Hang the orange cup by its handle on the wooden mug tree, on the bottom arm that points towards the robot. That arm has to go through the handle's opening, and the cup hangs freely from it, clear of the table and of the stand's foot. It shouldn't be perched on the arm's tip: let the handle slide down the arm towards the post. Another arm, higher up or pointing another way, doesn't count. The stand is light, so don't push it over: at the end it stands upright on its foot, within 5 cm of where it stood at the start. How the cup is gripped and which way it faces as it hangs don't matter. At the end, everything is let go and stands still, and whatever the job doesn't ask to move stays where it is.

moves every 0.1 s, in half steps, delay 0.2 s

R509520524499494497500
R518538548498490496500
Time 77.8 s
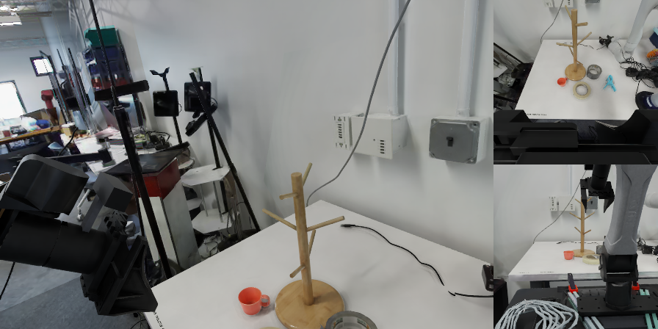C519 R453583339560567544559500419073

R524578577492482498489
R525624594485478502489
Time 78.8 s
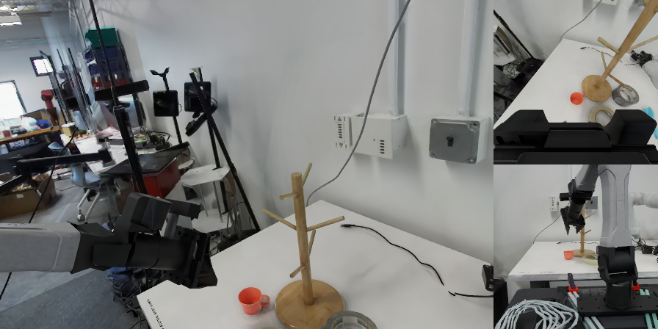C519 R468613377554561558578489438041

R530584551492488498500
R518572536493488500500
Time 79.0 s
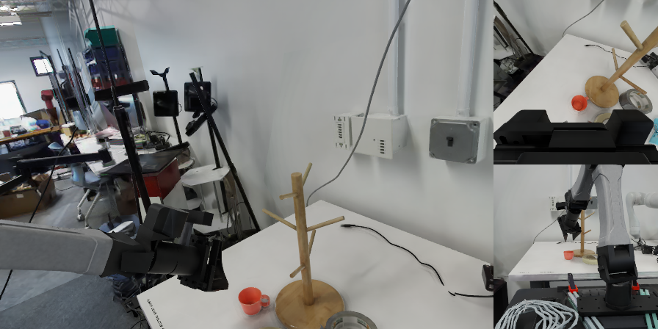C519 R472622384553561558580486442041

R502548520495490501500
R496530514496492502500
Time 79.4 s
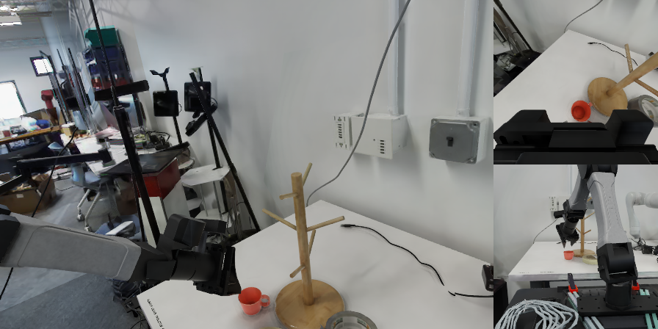C519 R476630389552562559582484444041

R492524505496496502500
R492524505496496502500
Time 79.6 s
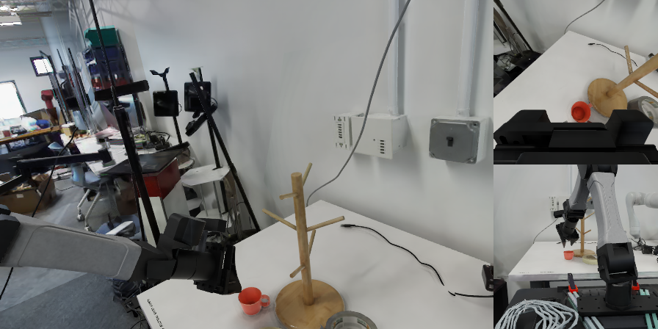C519 R477629389552561559582484445041

R491522504498496503500
R493516503
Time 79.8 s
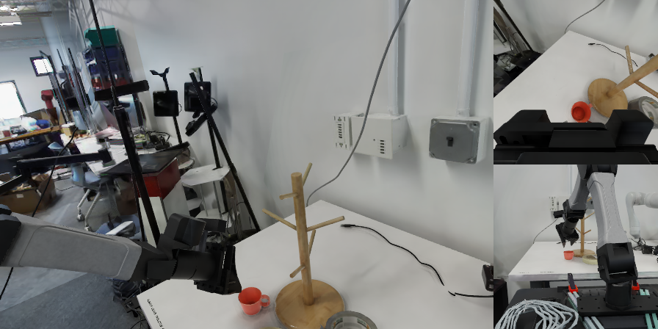C519 R477630389552561559582484445041

R495508501
R497504501
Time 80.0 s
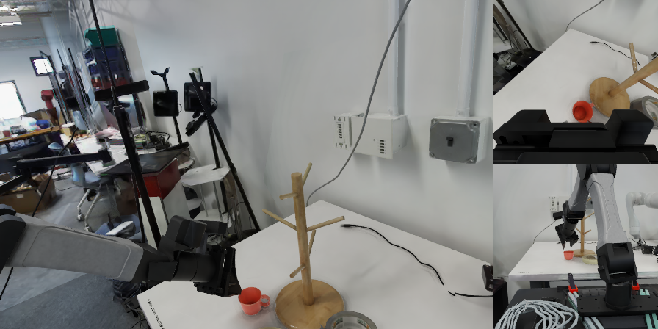C519 R476632390551562559583484446041

R498504499
R498504499
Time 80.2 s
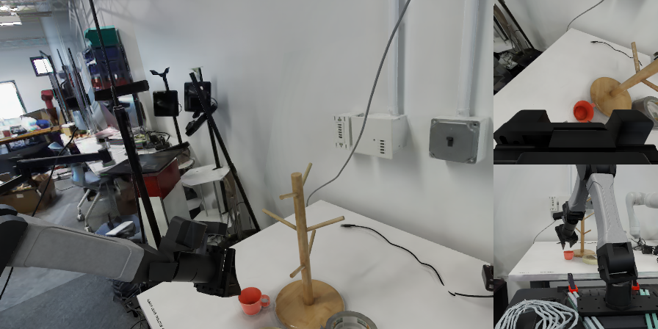C519 R476632390551562560583484446041

R499504497
R499504497
R499504497
R499504497
R499504497
R499504497
R499502497
R499502497
hold
R499502497
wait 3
R509502512
R520502526
R531514542
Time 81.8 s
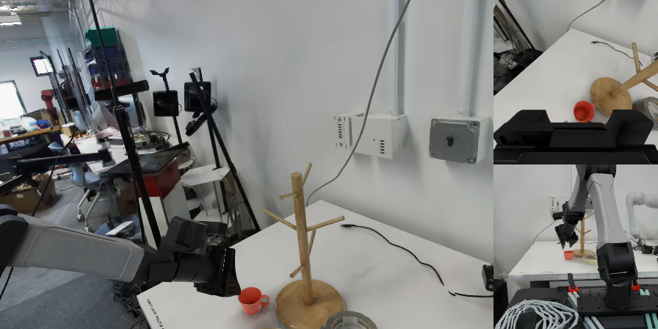C519 R476632390550562560583484446041

R536518549
R529530541
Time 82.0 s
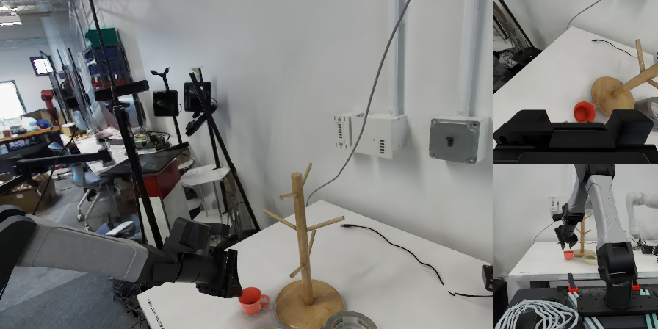C519 R477634392550563559583485447041

R521542531
R514534523
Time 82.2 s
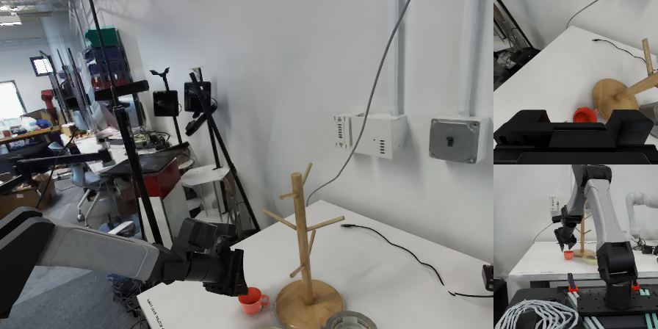C519 R480637395550564559583485447041

R513520522
R512496519
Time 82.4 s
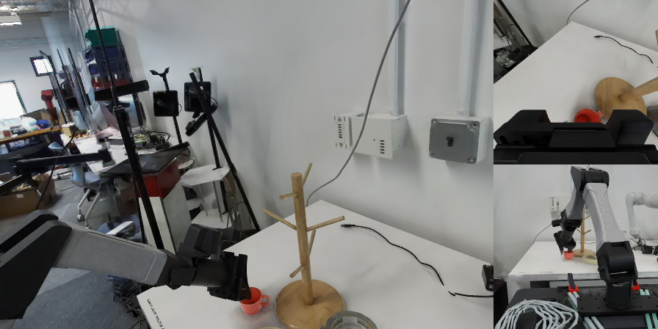C519 R481643396549564559583485447041

R512482519505500496500
R512478519505500496500
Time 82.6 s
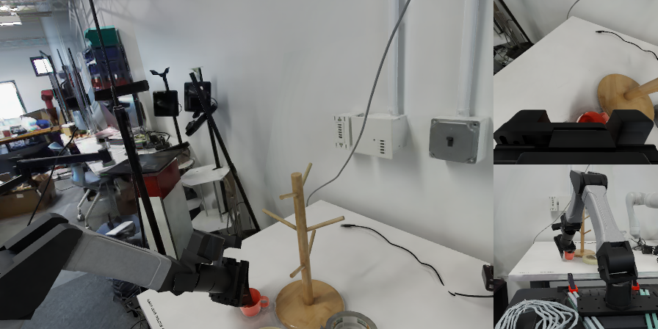C519 R481646396549565558583485447041

R510478518505500496500
R510482515
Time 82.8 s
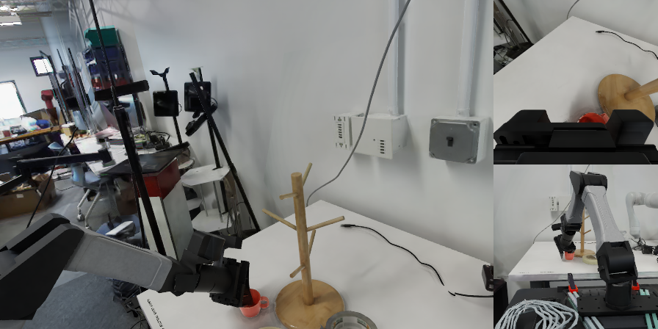C519 R481646396549565558583485447041

R508486514
R505486512
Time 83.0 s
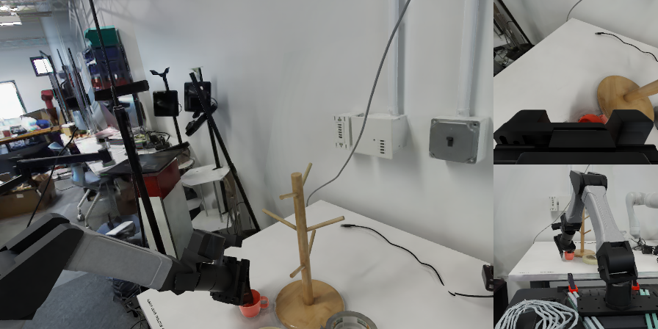C519 R481646397549564559583485447041

R502492508
R501498503
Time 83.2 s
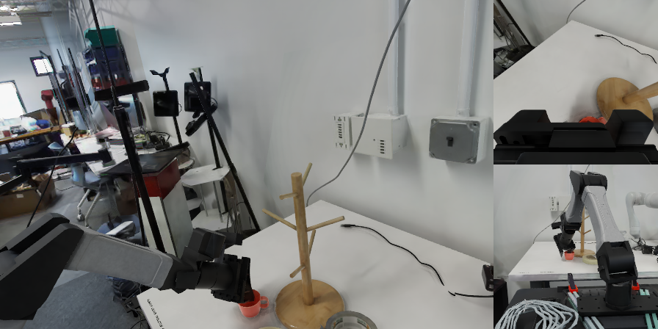C519 R482644398550563559583484447041

hold
hold
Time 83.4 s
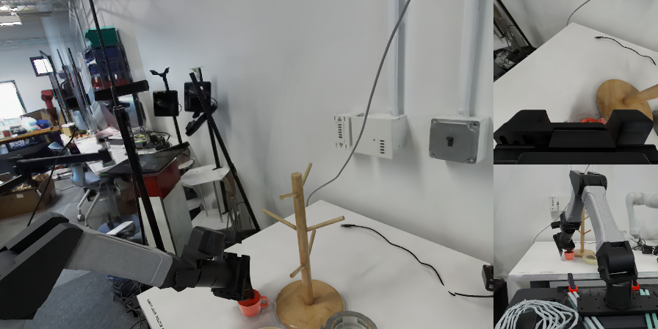C519 R482644399550563560583484447041

hold
hold
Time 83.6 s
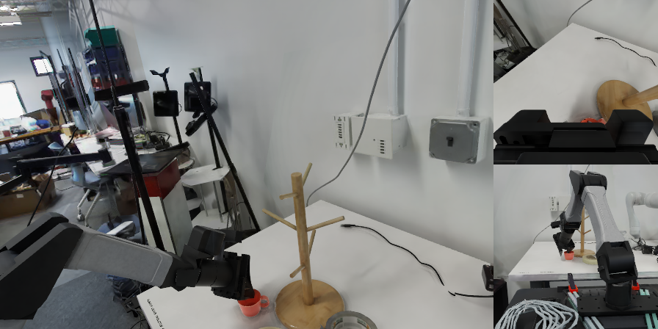C519 R482644399550562560583484447041

hold
R499502497498502499460
R501500498500502500460
R501500498500502500475
